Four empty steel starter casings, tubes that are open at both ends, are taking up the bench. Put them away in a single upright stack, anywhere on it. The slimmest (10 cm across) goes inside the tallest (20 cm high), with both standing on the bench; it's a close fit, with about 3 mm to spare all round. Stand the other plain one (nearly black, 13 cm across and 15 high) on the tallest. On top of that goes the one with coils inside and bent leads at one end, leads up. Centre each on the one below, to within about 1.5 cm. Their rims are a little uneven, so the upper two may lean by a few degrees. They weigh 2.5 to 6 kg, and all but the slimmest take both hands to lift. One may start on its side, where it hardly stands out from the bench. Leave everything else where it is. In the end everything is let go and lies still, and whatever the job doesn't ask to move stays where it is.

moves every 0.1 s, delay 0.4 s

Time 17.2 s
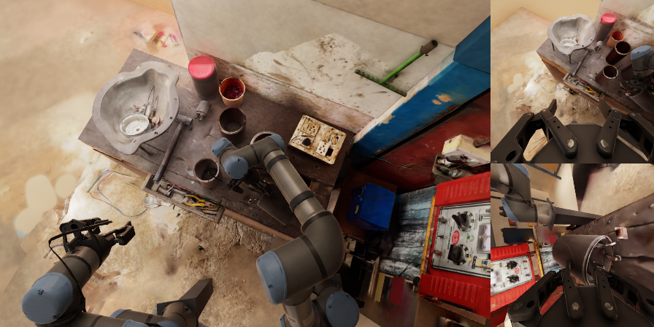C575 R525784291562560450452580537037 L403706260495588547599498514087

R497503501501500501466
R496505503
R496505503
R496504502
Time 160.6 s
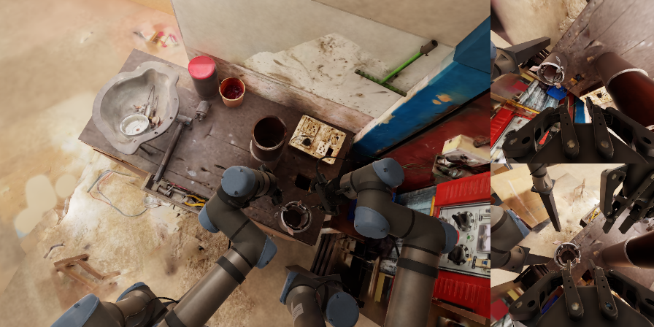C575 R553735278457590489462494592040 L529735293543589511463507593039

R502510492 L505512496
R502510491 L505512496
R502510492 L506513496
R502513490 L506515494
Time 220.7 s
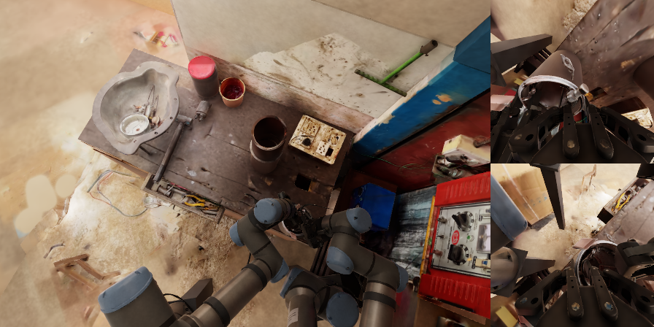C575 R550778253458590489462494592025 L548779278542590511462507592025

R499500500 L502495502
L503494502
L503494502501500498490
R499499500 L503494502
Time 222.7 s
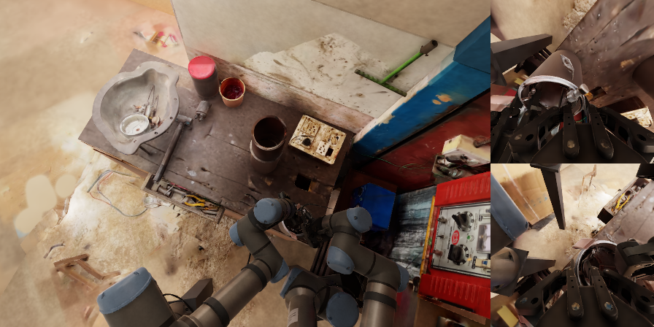C575 R550777253458590488462494592025 L548778278542590511462507592025

R499499501 L504492502
L504492502
L503492502
L503492502
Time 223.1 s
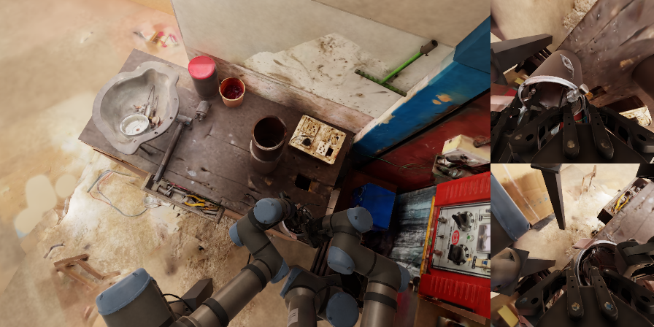C575 R550777253458590488462494592025 L548777278542590511462507592025

L503492502
L504492502
R499499501 L503492502
R499499501 L503492503
R498499502 L503492504
R498499503 L502492504
R498498504501499501490 L502492505501499498490
R498498504 L502492506
R498498506501498501490 L501492507501498498490
R497498506 L501492508501498498490
R497499507500497500490 L500493508501497498490
R498498507 L500493509501497498490
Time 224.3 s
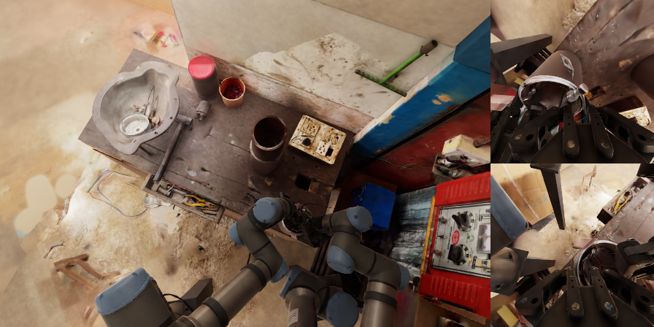C575 R550776254458590488461494592025 L548777279542590511462507592025

R497499507500497500490 L500493509501497498490
R498498507 L501493508501498498490
R497498508500497501490 L500493509501498498490
R498498507 L501492509502498498490
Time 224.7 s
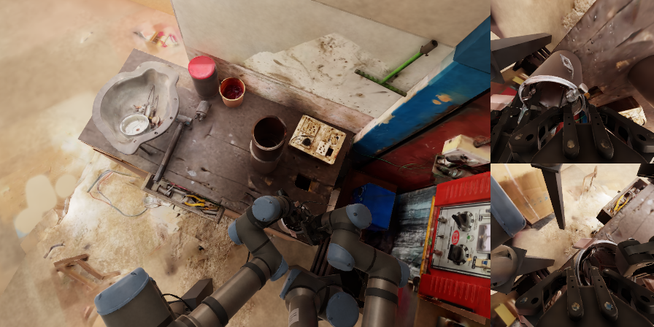C575 R550776256458590487459494591024 L546777281542590512459507591025

R497498508501497501490 L500492509501497498490
R497498507 L501493509501497498490
R497498508501497500490 L500493509501497498490
R497499507 L501493509
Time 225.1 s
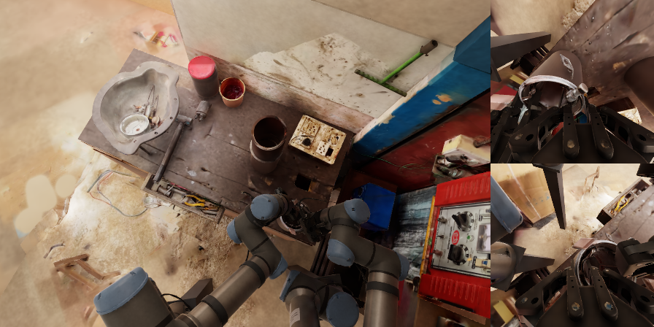C575 R549776259458590486456494590024 L545776283542590513457507590025

R497498508500497501490 L500492509502498499490
R497498507500497501490 L501492509501498498490
R497498507500497501490 L500492509501497498490
R496498507500497500490 L500493509501497498490
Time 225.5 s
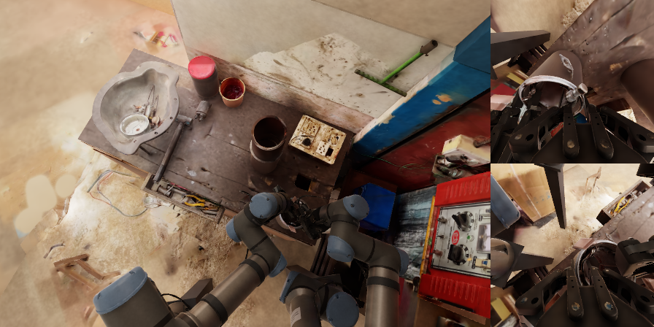C575 R549776261459590485454493588024 L544776286542590515453507588025

R497499507 L500493509501497498490
R497498507500497501490 L501492509501498498490
R497498507 L501492509501498498490
R497498507501497501490 L501492509502498498490
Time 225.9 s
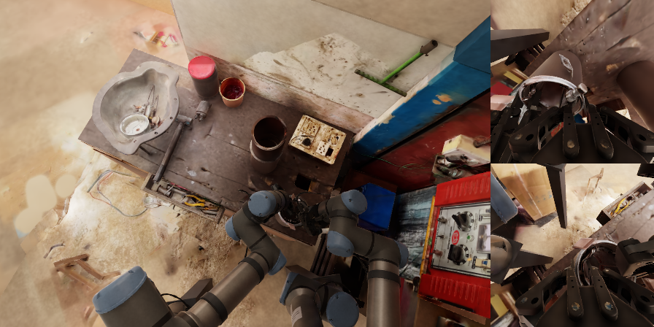C575 R548776263459590484451494587024 L543776288541590516451507587025

R496499507 L500493509501497499490
R497498507501497500490 L500493509501497499490
R497498507 L500493509501497498490
R497498507500497501490 L500492509502498498490
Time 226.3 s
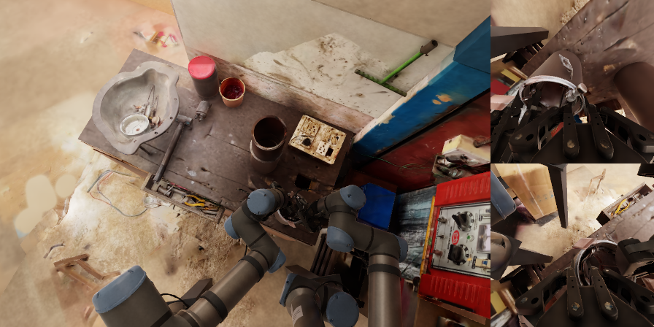C575 R548776266460590482448494585024 L542776290541590517449507586024

R496499507 L500492509502498498490
R496498507500497501490 L500493509501497499490
R497498507 L500493509501497498490
R497498507500497500490 L500492509501497498490
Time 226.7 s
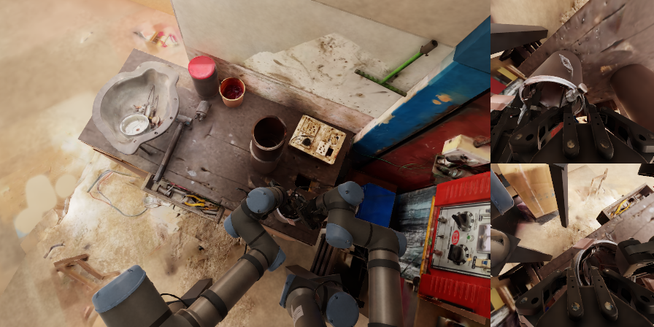C575 R548776268461590482446494584024 L541776292540590519446507584024

R497499507 L500493509501498498490
R497498507500497501490 L500493509501498498490
R497498507500497501490 L501493509501498498490
R497498507500497501490 L500492509501497498490
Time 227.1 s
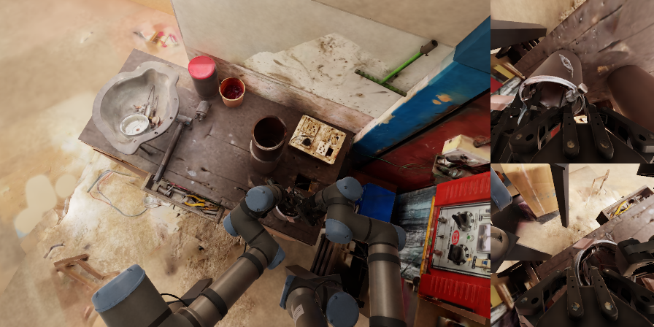C575 R547775271461590480444494582024 L539776295539590520443507582024

R497499505 L501493507
R497499504501498500490 L501493506
R497499504 L501493506502499499490
R497498504 L501492507
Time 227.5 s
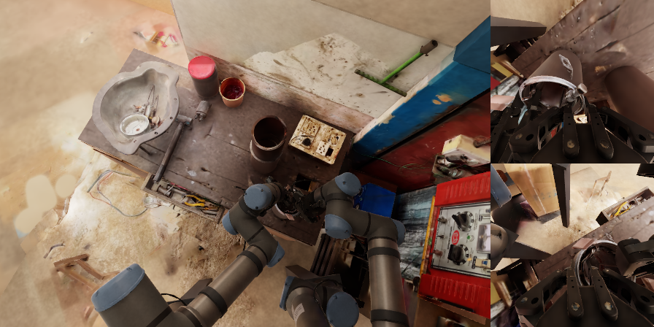C575 R547775273462590479441494580024 L538776297539590521441507581024

R498498504500498501490 L502492507502498499490
R498498504 L502493506
R497499504 L501493506
R497498503 L502493506501499498490
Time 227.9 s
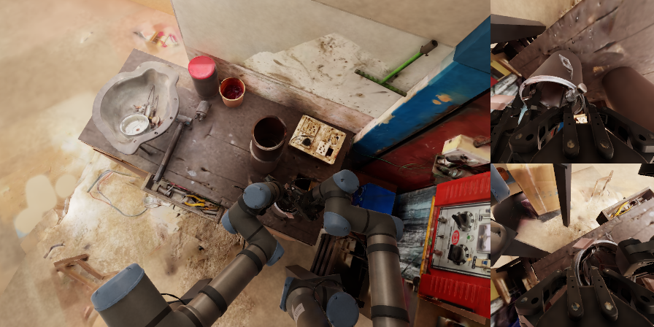C575 R546775275462590479440494579024 L537775298538590522440506580024

R497498503500499501490 L502493506
R498498503 L502493505
R498499503 L502493505501499498490
R498499503500499500490 L502493505
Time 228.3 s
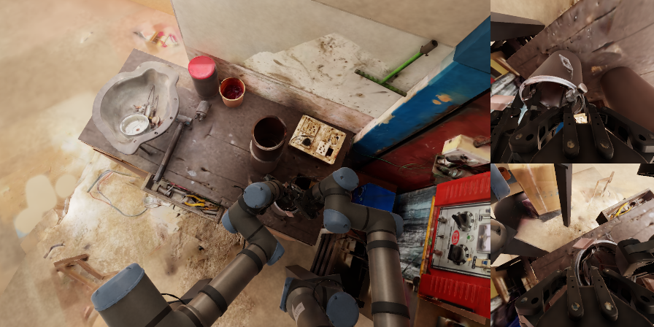C575 R546775276462590478438494579024 L537775299538590522439506579024

R498499503 L502493505
R498498502500498500490 L502493505501499498490
R498498502 L502493505
R498498503 L502493505501498499490
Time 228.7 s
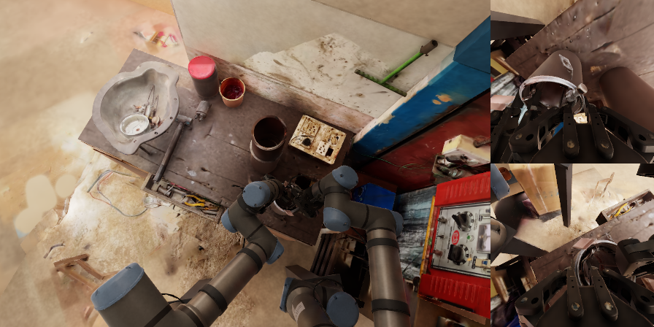C575 R546775277462590477438494578024 L536775300538590522438507578024

R498499502 L502493505
R498499502 L502493505
R498499502501499501490 L503493505
R498499502 L503493505
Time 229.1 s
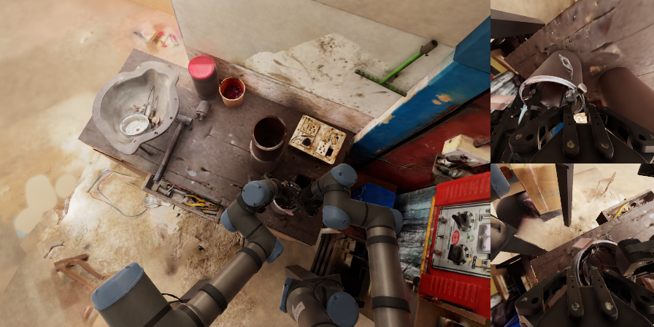C575 R546775278463590477437494577024 L536775301538590523437507577024

R498498502 L503493504
R498498500 L503493504
R498498500 L503493503
R498499500 L503493503
